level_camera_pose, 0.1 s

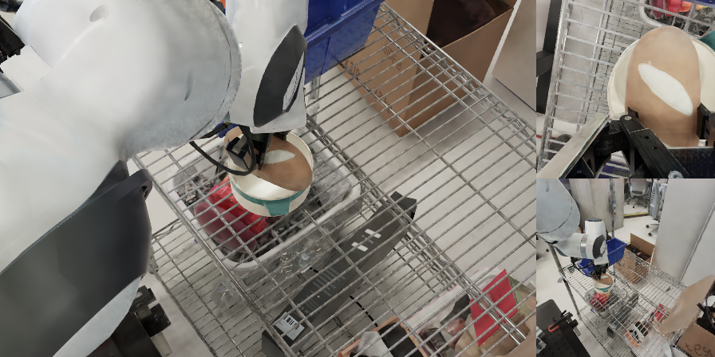R -2 804 546, 0 100 0, 59 0 81, 50. Camera 892, 0 85 53, 100 0 0
R500701387500600500559500581050

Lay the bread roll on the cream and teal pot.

R501703388500600500560500580010
